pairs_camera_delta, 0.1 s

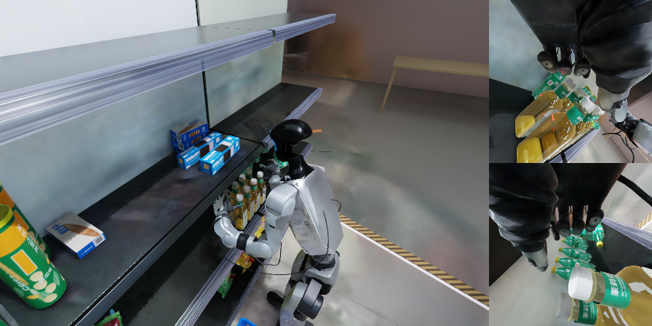R 106 8 1255, -76 -32 57, -65 42 -63, 48, tips -7 -65 144, -7 -133 142, 8 -81 91, 20 -85 88, 33 -89 77. L -50 169 1053, 63 21 75, -49 -64 59, 62, tips -44 76 112, -36 162 108, -15 99 72, 1 101 74, 16 98 65. Camera 953, 0 -82 -57

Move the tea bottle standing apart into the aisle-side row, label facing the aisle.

R: position x=+1 y=-2 z=+7 rotation rx=-0.1 ry=+0.7 rz=+0.3 grip=+4 thumb thumb_x=+0 thumb_y=+0 thumb_z=+0 index index_x=+0 index_y=+0 index_z=+0 | L: position x=+0 y=+0 z=+0 grip=+3 thumb thumb_x=+0 thumb_y=+1 thumb_z=+0 index index_x=+0 index_y=-1 index_z=+0
